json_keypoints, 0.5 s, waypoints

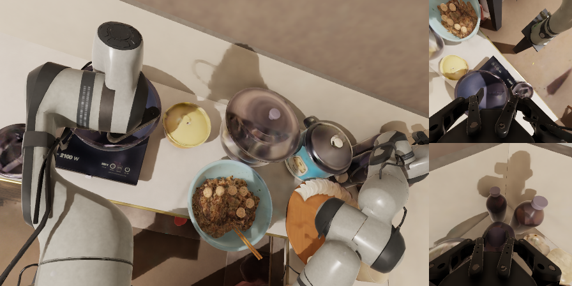R 683 -815 319, 42 -40 -82, -69 -73 0, 45. L 429 291 430, 0 0 -100, -73 68 0, 64. Camera 76 227 1175, 44 -26 -86, 13 -93 34
{"right": {"points": [632.4, -767.6, 417.4, 705.3, -791.4, 319.4, 660.2, -838.8, 319.3]}, "left": {"points": [428.0, 291.4, 550.2, 397.9, 319.7, 430.0, 459.1, 262.7, 430.4]}}

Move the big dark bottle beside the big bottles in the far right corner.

{"right": {"points": [625.0, -773.3, 411.9, 682.9, -812.1, 313.4, 664.8, -830.6, 313.4]}, "left": {"points": [428.0, 291.4, 550.2, 397.8, 319.9, 430.0, 459.2, 262.7, 430.3]}}
